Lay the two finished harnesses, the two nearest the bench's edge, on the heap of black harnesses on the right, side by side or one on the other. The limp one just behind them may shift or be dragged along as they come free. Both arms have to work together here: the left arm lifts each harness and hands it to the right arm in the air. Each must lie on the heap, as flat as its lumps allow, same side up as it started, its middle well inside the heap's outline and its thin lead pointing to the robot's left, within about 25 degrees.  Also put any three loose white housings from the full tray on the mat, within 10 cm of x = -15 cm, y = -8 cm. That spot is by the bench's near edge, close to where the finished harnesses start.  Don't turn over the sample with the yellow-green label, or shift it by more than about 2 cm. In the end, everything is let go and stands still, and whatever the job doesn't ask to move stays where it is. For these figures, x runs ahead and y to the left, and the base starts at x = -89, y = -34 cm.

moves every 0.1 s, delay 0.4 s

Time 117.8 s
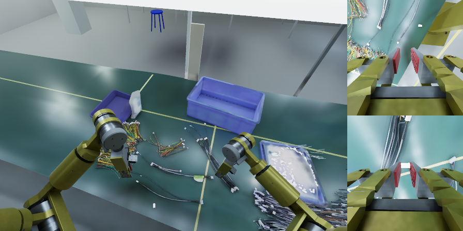C547 R552717343491599511440504420019e596640268 L450679330500600500511500401024e407631283 E500547

R421500454501496511500e480500487
R442498464500497508500e485499491
R467498477500498504500e491499495
R488499492e497500498
R498500498
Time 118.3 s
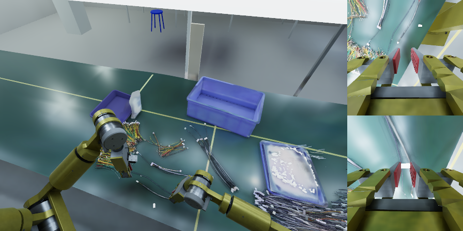C547 R493725318467593514448494415019e582641259 L450679330500600500511500401024e407631283 E500547

hold
hold
hold
R500505500
R500512500
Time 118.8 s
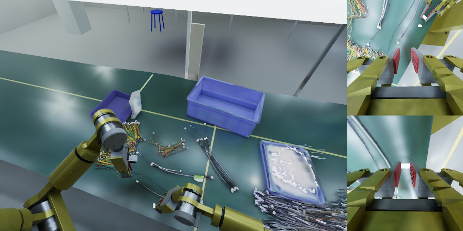C547 R481725310462591513450492414019e579641257 L450679330500600500511500401024e407631283 E500547

R500514500499500501500
R500510500
R501506500e495500495
R500504500e495500494
R499502499500501500514
R500501500500500500512
R500500500500500500509
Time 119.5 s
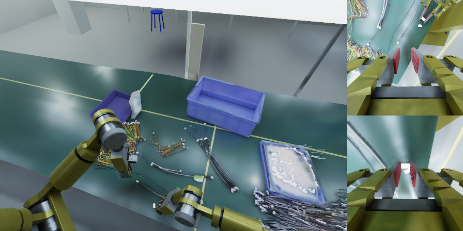C547 R481730310461591513450491414019e579641257 L450679330500600500511500401024e407631283 E500547

hold
hold
hold
R500493500
R500485500
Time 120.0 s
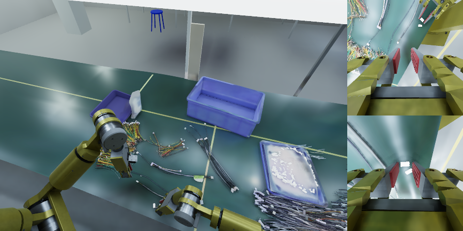C547 R481731310461591513450491414028e578641256 L450679330500600500511500401024e407631283 E500547

R519477504
R539472509
R546472510
R545471510
R545471510
R545471511
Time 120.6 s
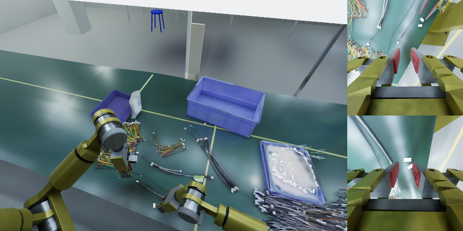C547 R489721312461591513450491414028e584643255 L450679330500600500511500401024e407631283 E500547

R546471511e523501499
R545471511e521500499
R544471510
R546470511
R526483507
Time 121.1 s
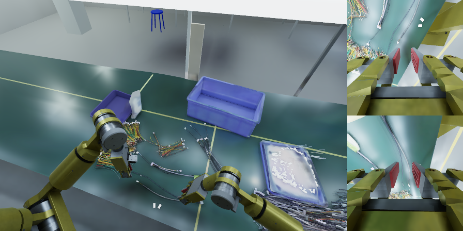C547 R511706316461591513450491414028e599644255 L450679330500600500511500401024e407631283 E500547

R506497503
hold
hold
R506503504499501499500e501499502
R524512516499505496500e504498505
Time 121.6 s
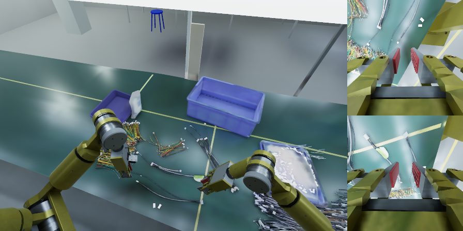C547 R530694321461591513449491414028e610643257 L450679330500600500511500401024e407631283 E500547

R548522530498511492500e509496508
R571528541496517489500e513494513
R591530546495522488500e516492515
R607528545495525488500e518490516
R617523539494528488500e520489517
R621517529493531490500e519487518
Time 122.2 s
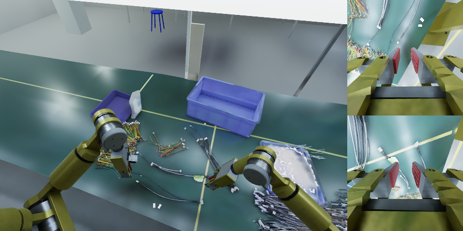C547 R545701330471595514439493421028e612642259 L450679330500600500511500401024e407631283 E500547

R617511518493531494500e518487516
R606506508494531496500e517487514
R592503499495529498500e516487512
R575502492496525501500e514489510
R556501490497521502500e510490509
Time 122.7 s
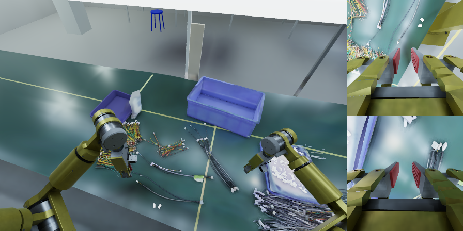C547 R605714350498599510407502462028e622637267 L450679330500600500511500401024e407631283 E500547

R539500491497516502500e507492507
R521500495498509501500e505495505
R507500499500503500500e502499501
hold
hold
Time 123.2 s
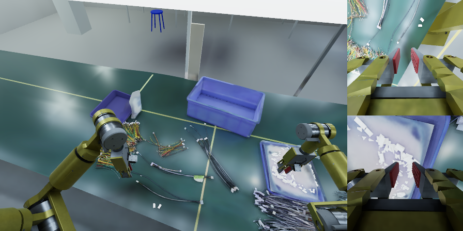C547 R647716348501600501400501509028e629631273 L450679330500600500511500401024e407631283 E500547

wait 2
R500507500e499500500
R499519499500501500500e498501500
R499521497e498502499
R499510497e499501500
R499502499
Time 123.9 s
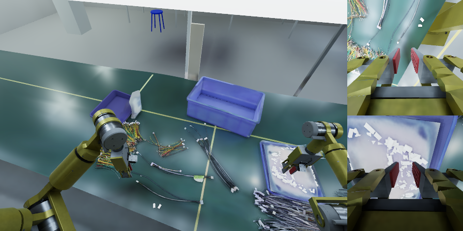C547 R651716348501600501401501514028e630630274 L450679330500600500511500401024e407631283 E500547

hold
hold
hold
R500501500
R500502500
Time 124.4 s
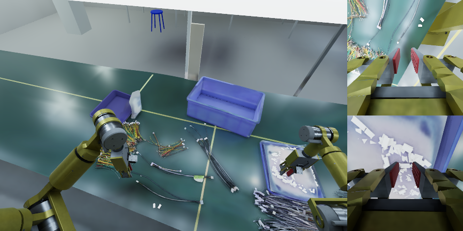C547 R650722347500600501401500515028e629630274 L450679330500600500511500401024e407631283 E500547

R500502500
R500502500
R500502500
R500502500
R500502500
R500503500
R500500500
R500500500
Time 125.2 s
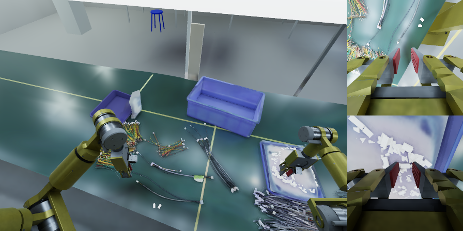C547 R650723347500600501401500515028e629630274 L450679330500600500511500401024e407631283 E500547

hold
R500500500
R500499499
R500498499
hold
R500500500500500500495
R500500500500500500495
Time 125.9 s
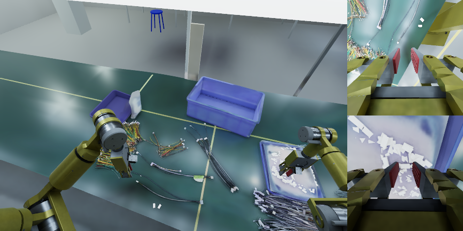C547 R650723348500600501401500515029e629630274 L450679330500600500511500401024e407631283 E500547

R500501500500500500492
R500501500500500500492
R500500500500500500492
R500500500500500500492
R500500499500500500495
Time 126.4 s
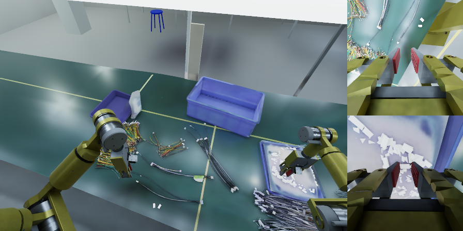C547 R650723347500600501401500515024e629630274 L450679330500600500511500401024e407631283 E500547

R500500500500500500495
R500490501500500500506
R500480500
R480474496
R461471492
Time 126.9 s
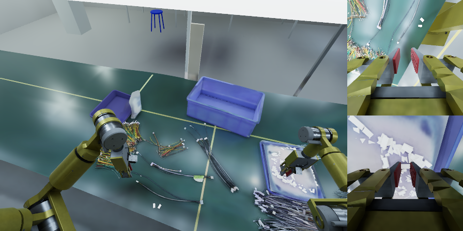C547 R650723347500600501401500515019e629631273 L450679330500600500511500401024e407631283 E500547

R454472490
R455472490
R454472490
R454471491
R454471491
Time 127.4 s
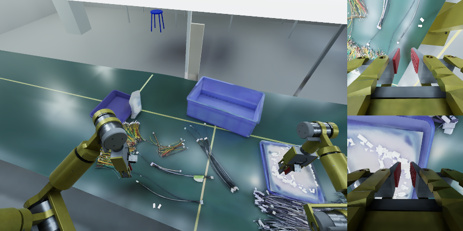C547 R640711345501600501401500515019e624633271 L450679330500600500511500401024e407631283 E500547

R454471490
R473484496
R493496500
hold
hold
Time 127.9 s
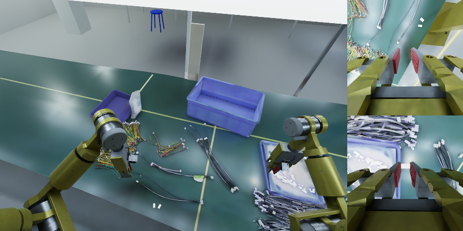C547 R615695338501600501401501515019e612637270 L450679330500600500511500401024e407631283 E500547

R495503502500499500500e498500500
R483511505501494500500e495502498
R465521508502488500500e492504494
R447531508502482500500e488505492
R429537506504477501500e484506490
R412540500505473503500e482507487
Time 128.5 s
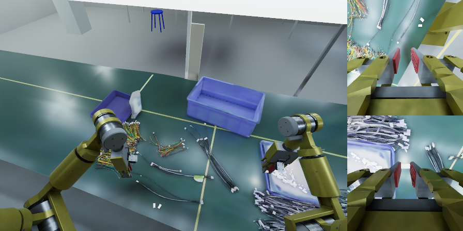C547 R609693338500600501401500513019e607638269 L450679330500600500511500401024e407631283 E500547

R398540490505471504500e479506486
R389537479506470506500e477506485
R382531468507469508500e477505483
R382523458507471509500e477504483
R388515451507473510500e478503484
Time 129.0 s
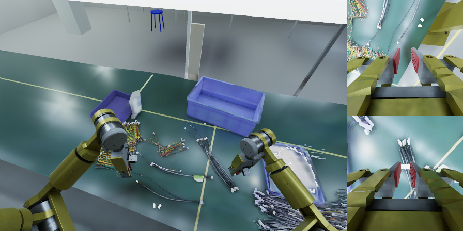C547 R571712342495599509404498472019e600641264 L450679330500600500511500401024e407631283 E500547

R400507449506476510500e480502485
R418502452505480509500e483501488
R440498462504485507500e488500491
R466498476503492504500e493500494
R488499492501497501500e498500498
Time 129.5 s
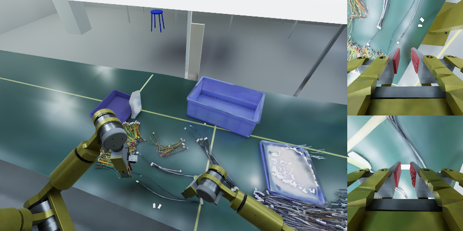C547 R509725322472595514434492425019e588643256 L450679330500600500511500401024e407631283 E500547

R499500498
hold
hold
hold
R500506500
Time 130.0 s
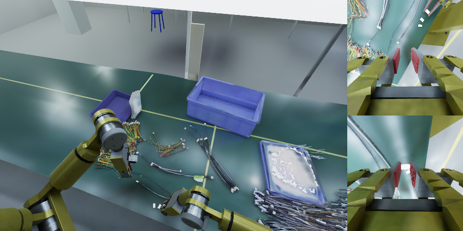C547 R487725308462591513450491414019e583643252 L450679330500600500511500401024e407631283 E500547

R500512500
R501514499
R500511499500500501500
R500507500e498501494
R501505500e496500494
R500502499500501500514
R500500500500500500512
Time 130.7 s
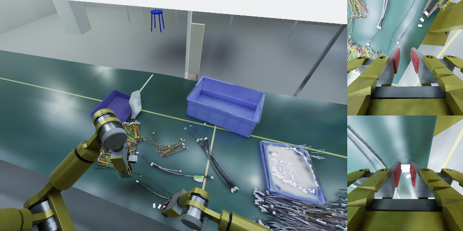C547 R487729307461591513450491414019e583643252 L450679330500600500511500401024e407631283 E500547

R500500500500500500509
hold
hold
hold
hold
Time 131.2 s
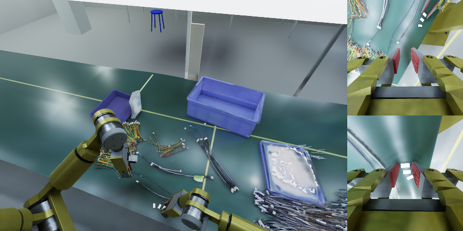C547 R487731308461591513450491414028e582644251 L450679330500600500511500401024e407631283 E500547

R500493500
R500485500
R516478495
R533473490
R539473488
R538473489
R521485493e511502485
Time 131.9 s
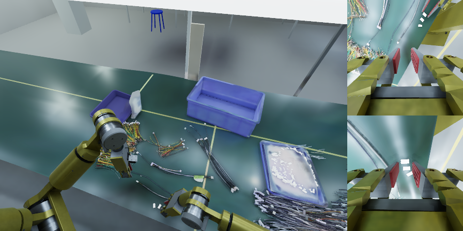C547 R488726308461591513450491414028e584644250 L450679330500600500511500401024e407631283 E500547

R505497498e498501491
hold
hold
hold
hold
